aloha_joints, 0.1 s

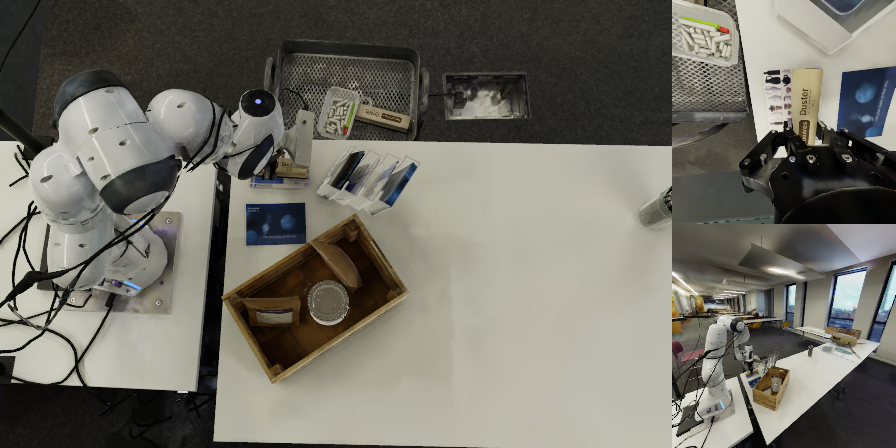R joints 1 15 31 -154 -31 163 -117, 305 244 41, -1 -3 -100, -1 -100 3, 41. Camera 485 -289 1517, -1 26 -97, 100 4 0
[0.020, 0.268, 0.546, -2.684, -0.547, 2.849, -2.038, 0.46]

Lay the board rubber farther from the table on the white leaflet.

[0.082, 0.331, 0.474, -2.650, -0.629, 2.899, -1.980, 0.01]
